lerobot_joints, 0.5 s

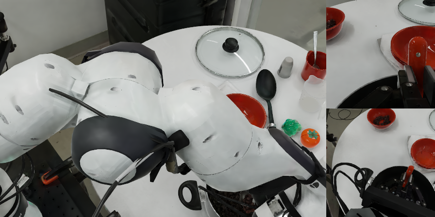R joints -36 49 -11 -98 68 91 31, 540 -221 181, 40 85 -35, 90 -43 -3, 15. Camera 68 -480 1072, 36 46 -81, 79 -62 0
{"j1.pos": -36.0, "j2.pos": 49.0, "j3.pos": -10.6, "j4.pos": -97.7, "j5.pos": 68.5, "j6.pos": 91.3, "j7.pos": 31.4, "grip.pos": 17}

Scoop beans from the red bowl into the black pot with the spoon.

{"j1.pos": -48.8, "j2.pos": 66.5, "j3.pos": -4.8, "j4.pos": -77.9, "j5.pos": 71.6, "j6.pos": 71.0, "j7.pos": 32.4, "grip.pos": 0}
